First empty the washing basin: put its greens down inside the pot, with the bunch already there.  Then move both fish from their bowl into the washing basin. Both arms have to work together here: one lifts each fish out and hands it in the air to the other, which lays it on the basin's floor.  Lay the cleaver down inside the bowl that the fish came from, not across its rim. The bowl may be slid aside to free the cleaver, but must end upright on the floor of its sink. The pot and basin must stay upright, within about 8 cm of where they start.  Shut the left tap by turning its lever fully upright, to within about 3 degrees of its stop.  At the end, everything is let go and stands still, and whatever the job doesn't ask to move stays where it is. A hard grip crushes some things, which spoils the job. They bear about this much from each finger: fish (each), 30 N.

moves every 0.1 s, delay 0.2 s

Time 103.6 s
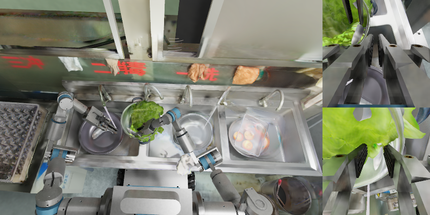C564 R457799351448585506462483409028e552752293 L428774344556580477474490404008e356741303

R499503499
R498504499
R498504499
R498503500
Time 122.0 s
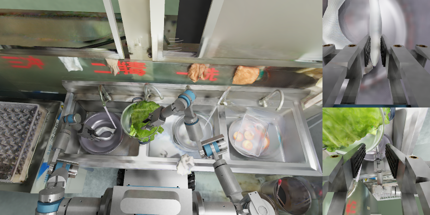C564 R471756348450586503480492402034e552734308 L377862354533594492500491400014e357756287

L501509500
L501507499
L500505500
L500503500500501500531
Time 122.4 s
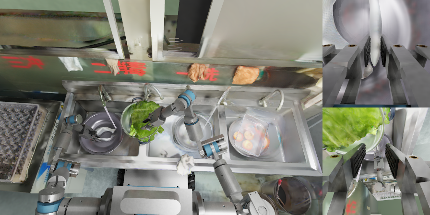C564 R471756348450586503480492402034e552734308 L377866354533594492500491400014e358756288

L500501500500501500531
L500500500500500500523
L500500500500500500506
hold
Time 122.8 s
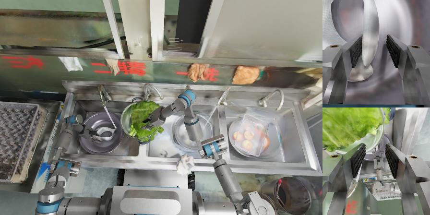C564 R471756348450586503480492402034e552734308 L377866354533594492499492400043e359756288

hold
hold
L500494500
L500488500
L501486500
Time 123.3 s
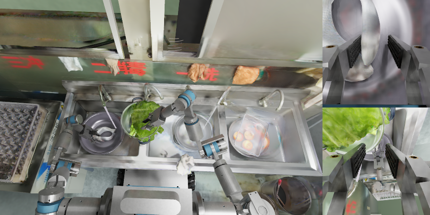C564 R471756348450586503480492402034e552734308 L378866354533594492499491400043e358756288

L499486499
L499487499
L499493500
L500492500500500500494
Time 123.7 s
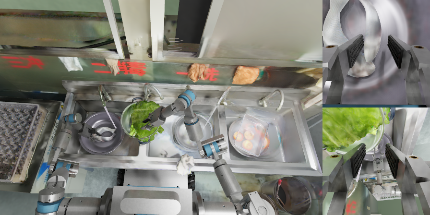C564 R471756348450586503480492402034e552734308 L378859355533594492498492400043e357756287

L500488500500500500494
L500486500500500500488
L500490499500500500488
L499496499500500500488
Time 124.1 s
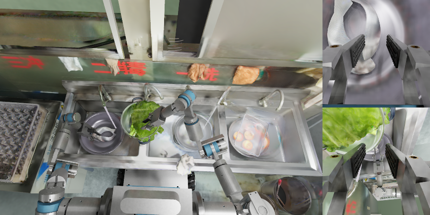C564 R471756348450586503480492402034e552734308 L378854355533594492499492400035e356756286

L499500500500499500488
L500500500500500500488
L500500500500500500489
L500500500500500500491
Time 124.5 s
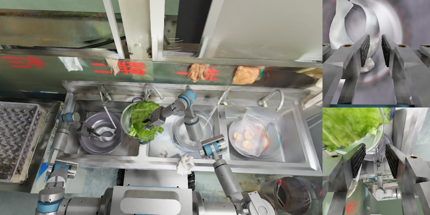C564 R471756348450586503480492402034e552734308 L378854355533594492499492400016e355756285

L500500500500500500493
L500500500500500500495
hold
hold
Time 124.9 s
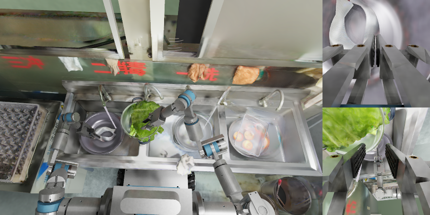C564 R471756348450586503480492402034e553734308 L378854355533594492499492400000e355756285

hold
R503504503e502502500
R513514509502497499500e508507499
R527528515503494497500e515514498
R537540518504493496500e520519496
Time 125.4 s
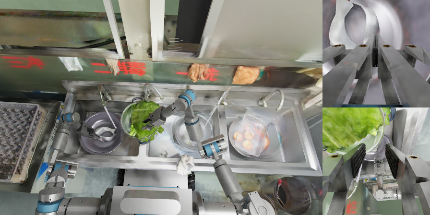C564 R473758349450587503483493402034e555736307 L378854355533594492499492400000e355756285

R546549519504492495500e525523493
R551552517504491494500e526523492
R551551513503491493500e526522491
R548547508502492494500e524519490
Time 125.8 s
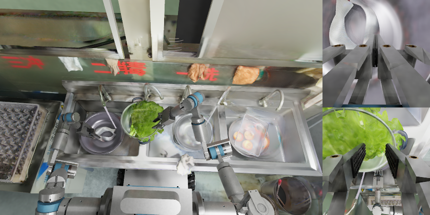C564 R491777356457590502497501400034e563744305 L378854355533594492499492400000e355756285

R539537504502493495500e519516490
R524523501501496497500e512510494
R509509500e505504497
R502502500
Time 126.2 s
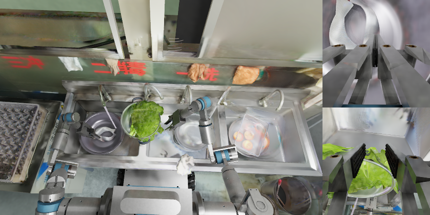C564 R508793358463593500507503400034e571750301 L378854355533594492499492400000e355756285

hold
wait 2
R502504502e501501499
R506515507502498499500e502506495
R512530512505496498500e504512489
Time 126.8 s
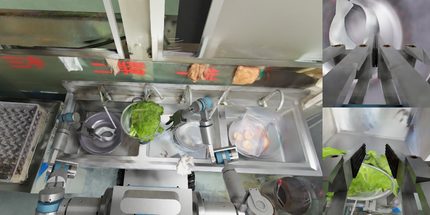C564 R508793358463593501507503400034e572752300 L378854355533594492499492400000e355756285

R520543514507494496500e507517484
R528554515509493494500e509520480
R535561514509491492500e510522476
R541566510509489490500e510521474
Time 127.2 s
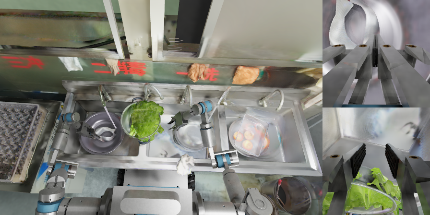C564 R516810364468594507517514402034e574757294 L378854355533594492499492400000e355756285

R545565506509488489500e510521472
R546562501508487488500e509519473
R543554497506487488500e508515476
R539546495504489489500e507512479
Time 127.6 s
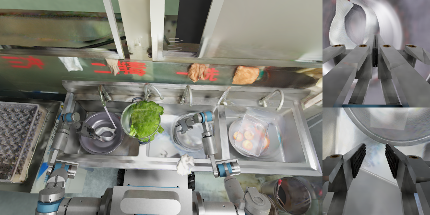C564 R534837367482597515539521411034e578766284 L378854355533594492499492400000e355756285

R530534495503491492500e506509483
R518520496502494495500e504506489
R507508498e502502495
hold
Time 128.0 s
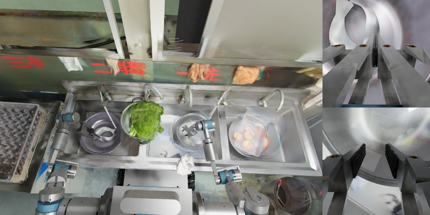C564 R547852365492598518553519418034e580770277 L378854355533594492499492400000e355756285

hold
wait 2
R497505499
R494510499
R493512499
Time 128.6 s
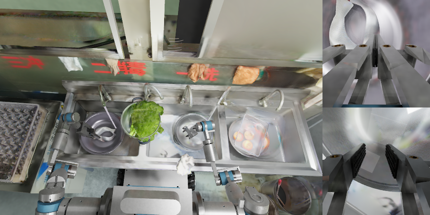C564 R547853365492598518554519418034e580770276 L378854355533594492499492400000e355756285

R493512499
R493512499
R492512499
R493511499
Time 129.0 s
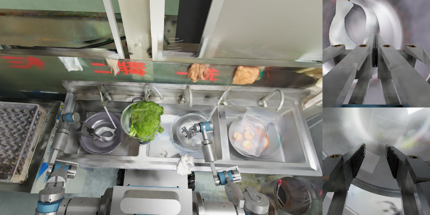C564 R545858365493598518554519418034e578770276 L378854355533594492499492400000e355756285

R491506499
R487501500
R485500500
R485500500
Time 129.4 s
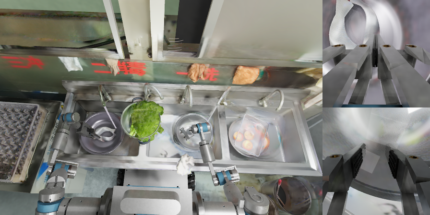C564 R541862364493598518554519418034e576770276 L378854355533594492499492400000e355756285

R485500499
R490500500
R490500500
R488500500
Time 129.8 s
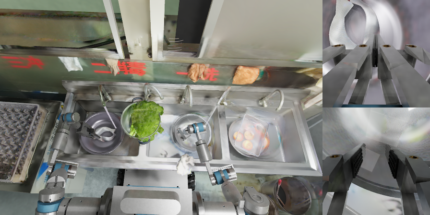C564 R535862364493598518554519418034e572769277 L378854355533594492499492400000e355756285

R485500499
R485500500
R485500500
R490500500
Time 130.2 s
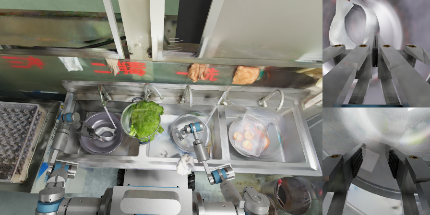C564 R530862364493598518554519418034e570768278 L378854355533594492499492400000e355756285

R490499500
R488500500
R485500500
R485500499
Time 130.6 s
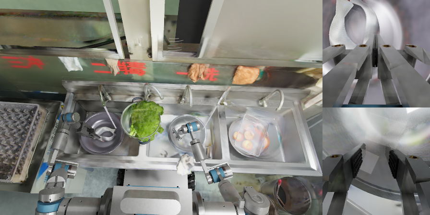C564 R526862364493598518554519418034e566767279 L378854355533594492499492400000e355756285

R486500500
R490500500
R498494500500500500511
R505489500500500500511e510502502
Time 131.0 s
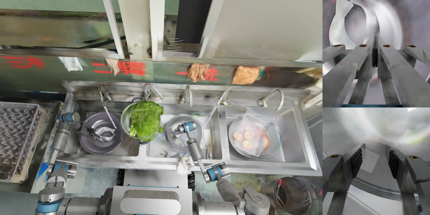C564 R520862364493598518554519418034e564766280 L378854355533594492499492400000e355756285

R504491500500500500508e510502502
R505491500
R504488498
R504487498
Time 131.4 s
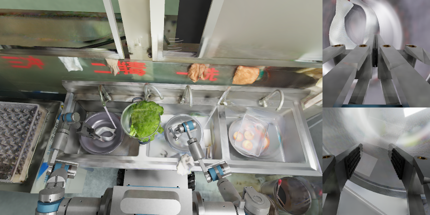C564 R521858364493598518554519418044e566766280 L378854355533594492499492400000e355756285

R504487498
R504488498
R502494498
R501499499
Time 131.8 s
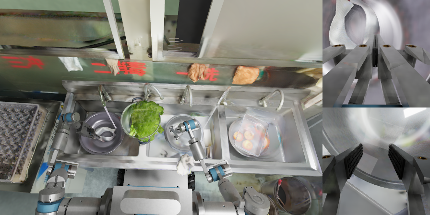C564 R523852364493598519555519418044e567767280 L378854355533594492499492400000e355756285

hold
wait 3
R507499500500498499500e504501500
R528497498499494496500e515502501
R555494495498488491500e529503503
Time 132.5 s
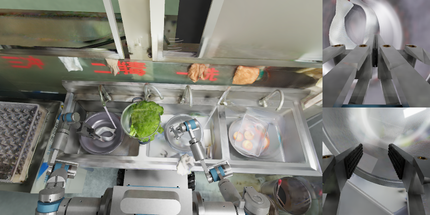C564 R524851364493598518555519419044e570767280 L378854355533594492499492400000e355756285

R575490489496483488500e541503503
R586486483494480486500e548502501
R590483477493479486500e551500499
R586481472492479486500e550498496
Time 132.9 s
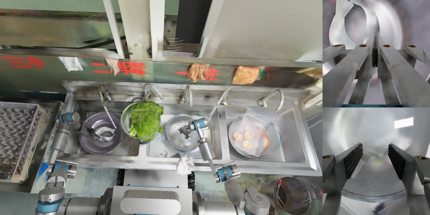C564 R552847357505599511576503435044e583768280 L378854355533594492499492400000e355756285

R575481470491481488500e545496496
R557483474492486491500e535495496
R535490484495492494500e521497497
R514496494498497498500e508499499
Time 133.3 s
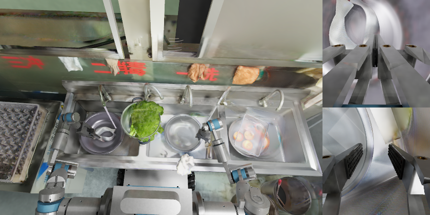C564 R583840345520598502590482459044e600767278 L378854355533594492499492400000e355756285

R503499499
hold
hold
hold
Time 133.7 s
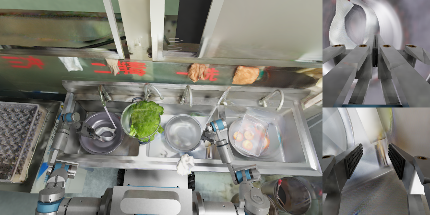C564 R587839343522598501590480462044e604767277 L378854355533594492499492400000e355756285

R503512496498495499500e501502496
R512538488494485496500e505505489
R520557479492479495500e508506484
R519547480493484496500e507505485
R510521489497494498500e502502494
R502504498
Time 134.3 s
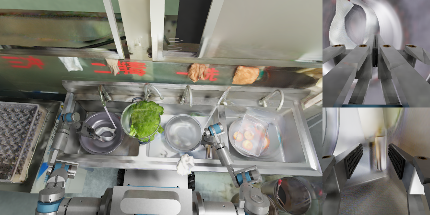C564 R593857336527596497595472487044e606769273 L378854355533594492499492400000e355756285

hold
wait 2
R503505499500499500500
R505511498
R506513498500499500500
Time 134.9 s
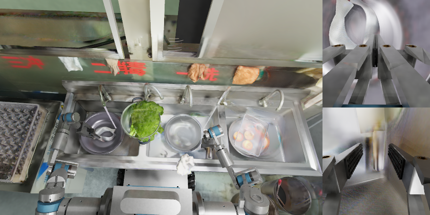C564 R593858337527596498595473488044e607769271 L378854355533594492499492400000e355756285

R506513498500498500500
R505508498
R502508499
R500511500
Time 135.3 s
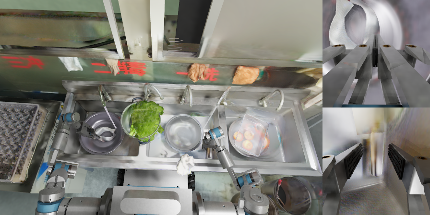C564 R595862336527596498596473490044e607770270 L378854355533594492499492400000e355756285

R500511499
R500508499
R498506500
R496505500
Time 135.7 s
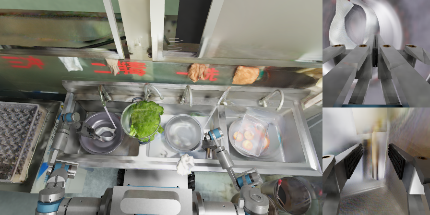C564 R595866336527596498596473490044e607770270 L378854355533594492499492400000e355756285

R498502500499500500460
R499500500500500500460
R500500500500500500467
R501500500500500500475
